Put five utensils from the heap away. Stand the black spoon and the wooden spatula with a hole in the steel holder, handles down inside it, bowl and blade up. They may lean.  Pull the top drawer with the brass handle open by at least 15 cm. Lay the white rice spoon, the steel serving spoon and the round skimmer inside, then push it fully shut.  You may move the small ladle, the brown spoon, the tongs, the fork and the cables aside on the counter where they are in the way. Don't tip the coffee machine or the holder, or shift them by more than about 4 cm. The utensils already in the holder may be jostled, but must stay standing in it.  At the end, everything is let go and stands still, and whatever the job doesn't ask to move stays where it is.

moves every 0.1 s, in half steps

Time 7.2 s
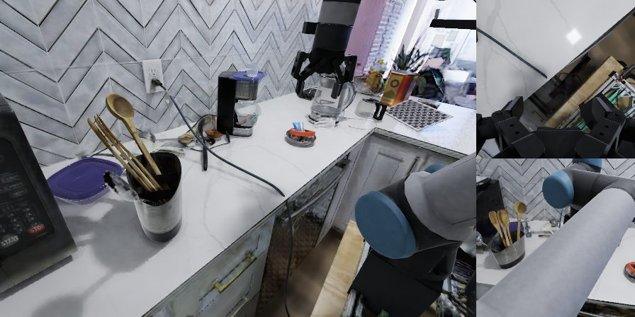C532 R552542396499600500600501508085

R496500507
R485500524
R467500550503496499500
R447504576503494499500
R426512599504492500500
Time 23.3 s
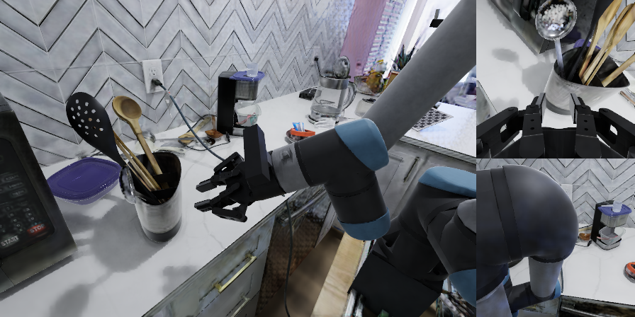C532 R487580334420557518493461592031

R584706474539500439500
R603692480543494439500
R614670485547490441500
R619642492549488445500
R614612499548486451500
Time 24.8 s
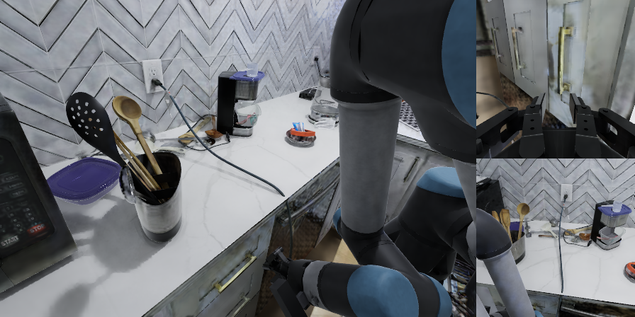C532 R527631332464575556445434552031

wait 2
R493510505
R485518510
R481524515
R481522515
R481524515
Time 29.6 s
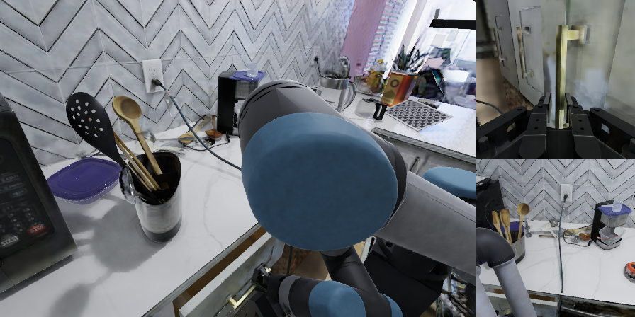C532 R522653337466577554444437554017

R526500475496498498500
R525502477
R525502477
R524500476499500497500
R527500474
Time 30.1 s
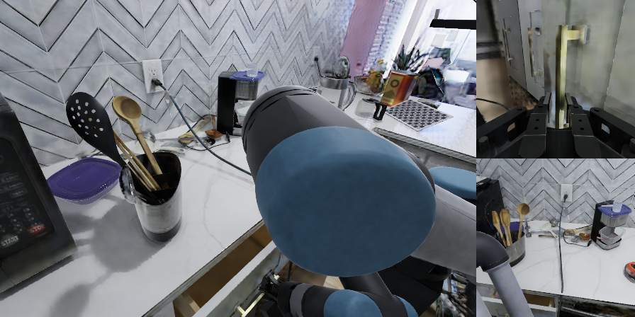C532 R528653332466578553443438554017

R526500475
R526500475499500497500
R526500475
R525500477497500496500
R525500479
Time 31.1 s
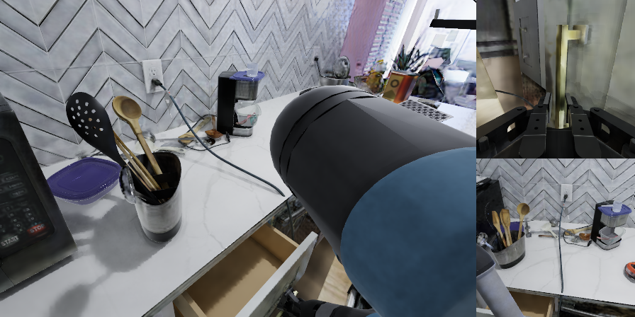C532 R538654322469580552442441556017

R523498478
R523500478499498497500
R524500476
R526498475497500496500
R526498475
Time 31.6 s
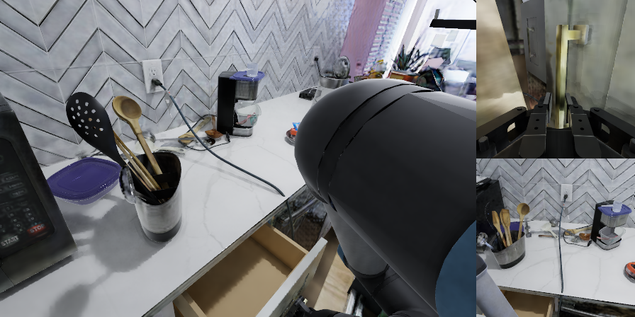C532 R544654317470581551441443557017

R525498475
R525500475498498499500
R521498477
R514498487
R505498494
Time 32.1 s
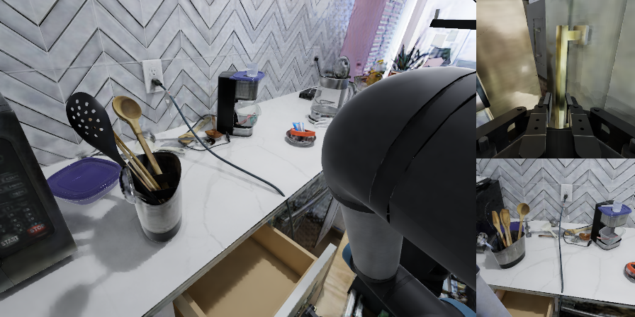C532 R548654313470581550440444557017

R511474483498500499513
R521450468498500499513
R518408471488502498512
R509388487479504498500
R502372501470508498500
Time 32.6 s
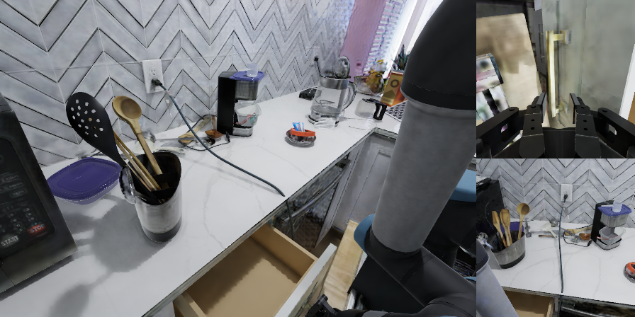C532 R550637309473586543440450563030

R501376503470508498500
R492382519471510499500
R483392532476510499500
R473406556479512498500
R465414567480512499500
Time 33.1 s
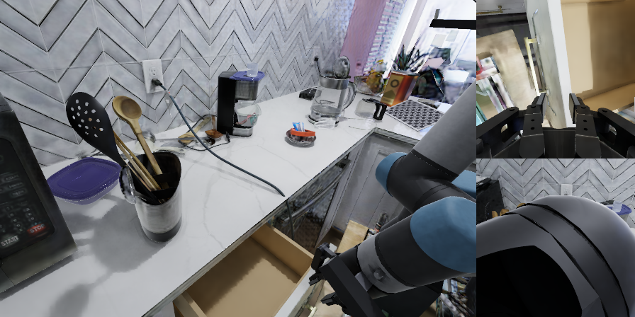C532 R547613316478594526445466576030

R455422585482514500500
R451426589484516501500
R448428595485516499500
R448428595485516499500
R448428595485514499500
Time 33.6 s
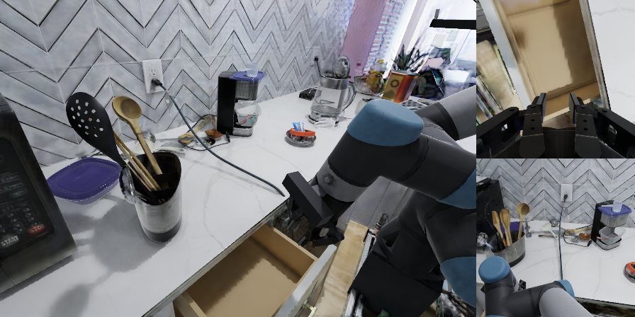C532 R537596336482597516455478586030

R449428593485514499500
R448426595485516499500
R450426596486516497500
R450428596486516497500
R451430594486514497500
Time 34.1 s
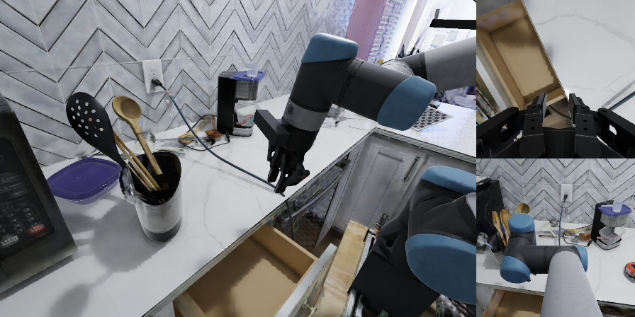C532 R525580358486599506466490593030

R449430593485516499500
R451430594485516499500
R468456560491510500500
R487480525
hold
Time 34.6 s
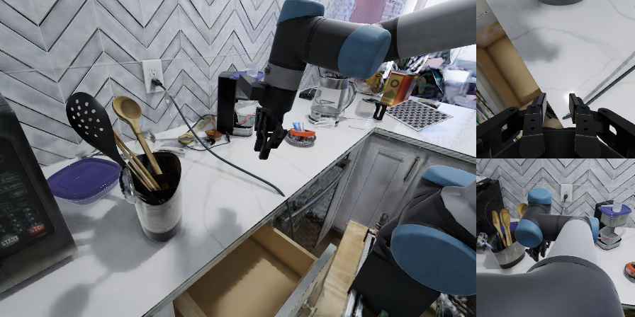C532 R518570372486599499473497596030

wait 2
R495496506
R476490524501502498500
R449484550502504496500
R420482575504508493500
R395488596505510491500
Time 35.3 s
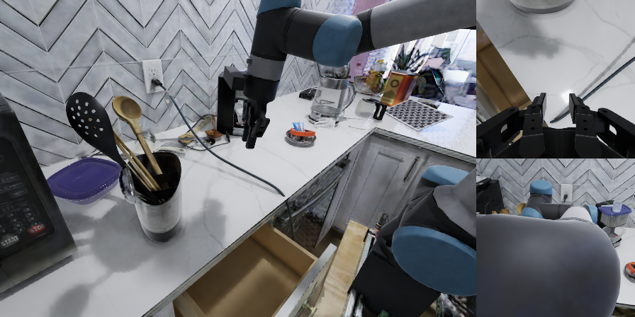C532 R507567382489599501476496597030

R374498610506512489500
R358514620506512489500
R347534623507514490500
R343556623507514490500
R345576615507514490500
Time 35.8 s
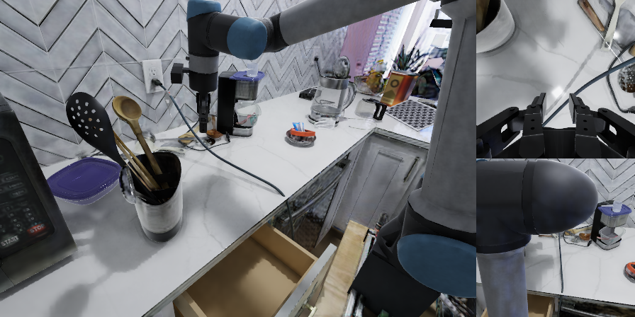C532 R474573410497600507487492599030

R351592603507514490500
R366604588508512493500
R383604572508510493500
R406596555505508494500
R430578538505508496500
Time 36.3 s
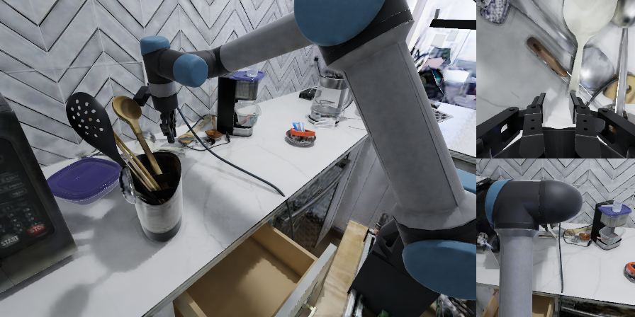C532 R446594428504599513495487599030

R459552522502504496500
R483526507
R494508499
R499504497
R499504497
R499504497
R499504497
R501504498
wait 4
R494508508509502505500
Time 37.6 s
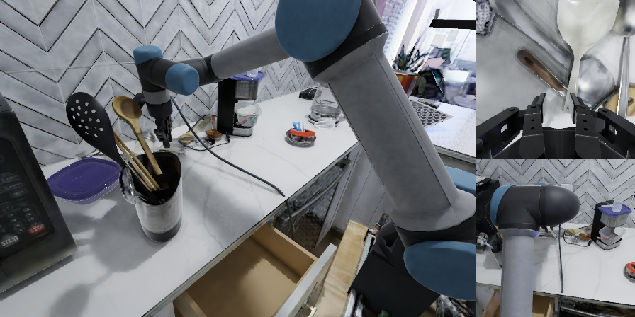C532 R442599430505599514496486599030

R486514518517502511500
R483516520520502513500
R485516519519502512500
R485518519519502510500
R485518519518502509500
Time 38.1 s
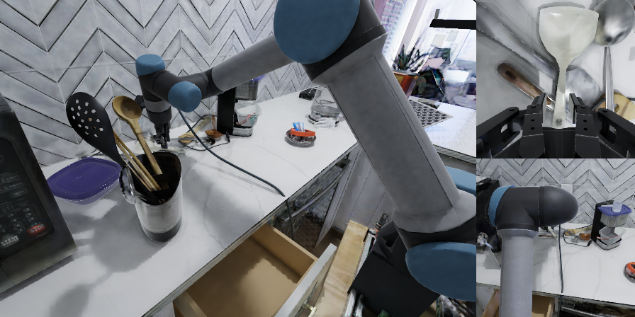C532 R439603435496596529499471596030

R489522517512500507500
R493528512506500505500
R496530512
R499524511
R500518509
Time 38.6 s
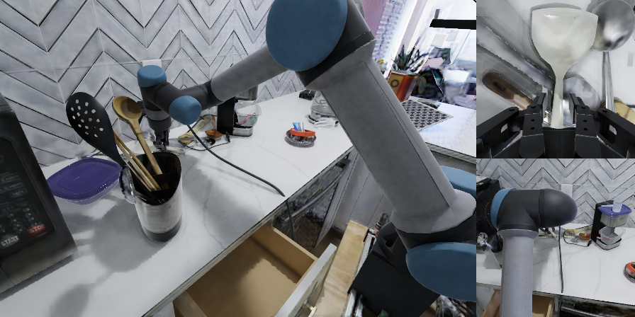C532 R437608437493594533500466594030

R501508507
R502502505
R502498505502502501470
R500498504502502501470
R500498504502500501473
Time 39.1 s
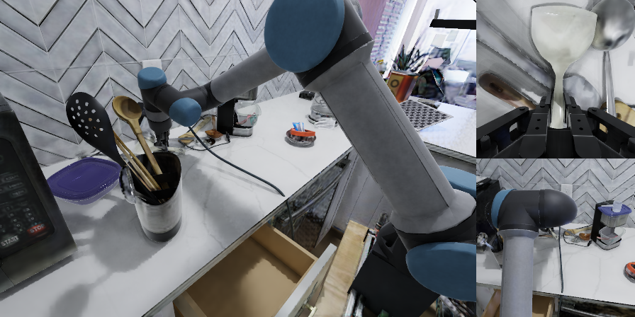C532 R437609438493594534501466594013

R501500503500500500487
R502500501500500500487
R502500501500500500487
hold
hold
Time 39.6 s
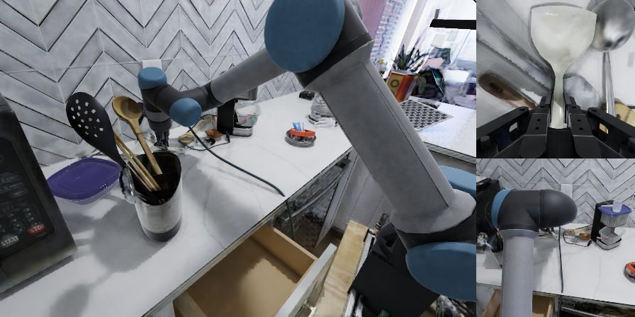C532 R437609438493594534500466594013

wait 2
R507456490497502494490
R515414481496504486490
R538394461486508488490
R557406451478512495490
R577416443475514500490
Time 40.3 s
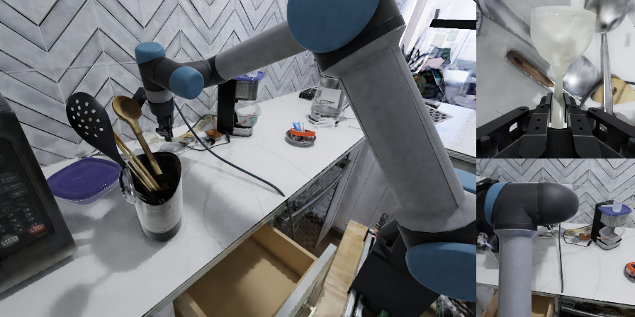C532 R445593431501597524504476597013

R583420444479512500490
R591422446487506502490
R592422449494502503490
R594424450499496502490
R593424452500494500490
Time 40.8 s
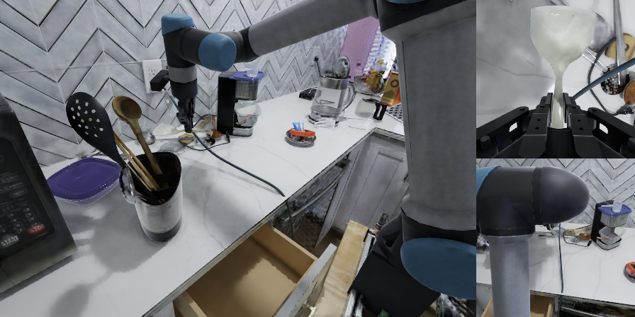C532 R467577418502599515507485599013

R592424449500486500490
R592424449501482503490
R590424445501474503490
R591424444501470503490
R589424443502466501490
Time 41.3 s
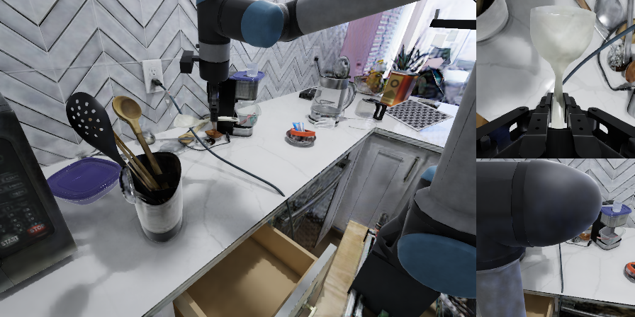C532 R488561406498599515489485598013

R589426443502466501490
R589426443502466501490
R589426443500464500490
R590426441500464500490
R590428441500464500490
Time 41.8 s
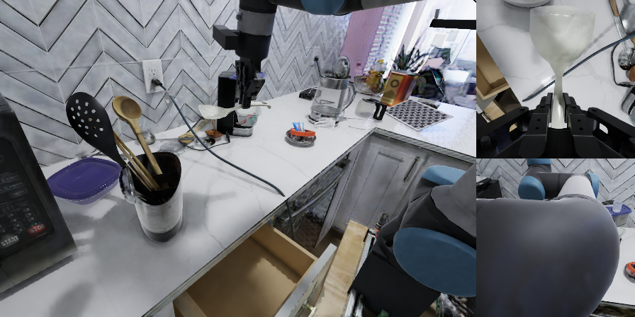C532 R508545392495599514462485591013

R556454462501478503490
R524478485501490503490
hold
hold
hold
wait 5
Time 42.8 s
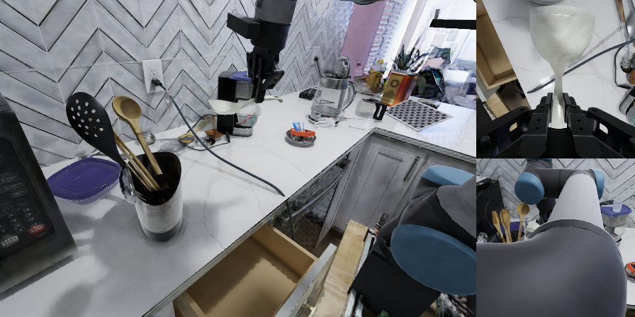C532 R513541389493599514455485588013

R496512495
R486544479497494501490
R475592453496486500490
R470638423493476501490
R476670395490472502490
